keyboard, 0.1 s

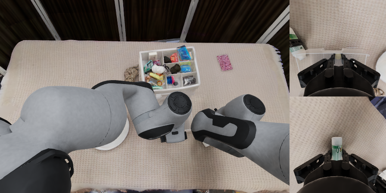R 268 836 147, -16 98 -8, -86 -18 -47, 34. L 107 830 171, 0 100 0, -99 0 -13, 20. Camera 860, 2 94 35, 100 -2 0

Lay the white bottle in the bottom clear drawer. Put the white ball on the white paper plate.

R> d1 r2 x33 L> r2 s1 x20
